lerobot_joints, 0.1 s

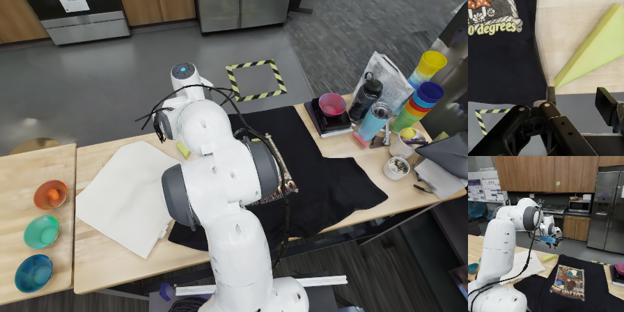R joints 10 27 -1 -104 -3 142 9, 681 102 157, 16 -2 -99, -3 100 -3, 47. Camera 3 42 1092, 48 -6 -88, -12 -99 0
{"j1.pos": 10.1, "j2.pos": 26.8, "j3.pos": -1.0, "j4.pos": -104.5, "j5.pos": -3.1, "j6.pos": 141.9, "j7.pos": 9.4, "grip.pos": 54}

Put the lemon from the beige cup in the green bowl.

{"j1.pos": 4.6, "j2.pos": 25.5, "j3.pos": -2.5, "j4.pos": -105.6, "j5.pos": -1.7, "j6.pos": 144.3, "j7.pos": 4.1, "grip.pos": 53}
